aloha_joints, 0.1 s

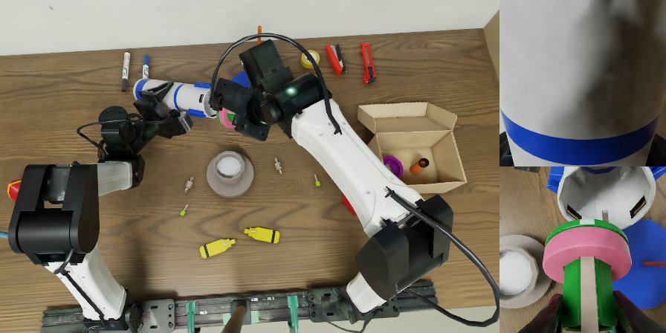R joints 26 102 94 -51 -10 -44, 397 -28 214, 36 37 -85, 91 -36 23, 30. L joints -4 117 51 55 33 67, 502 132 134, 79 -59 -17, -40 -29 -87, 69. Camera 54 -25 835, 34 -2 -94, -7 -100 0
[-0.071, 2.036, 0.890, 0.967, 0.583, 1.172, 0.71, 0.459, 1.787, 1.643, -0.887, -0.172, -0.765, 0.31]

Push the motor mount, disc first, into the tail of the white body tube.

[-0.070, 2.072, 0.852, 0.977, 0.585, 1.169, 0.29, 0.458, 1.787, 1.652, -0.892, -0.174, -0.766, 0.00]
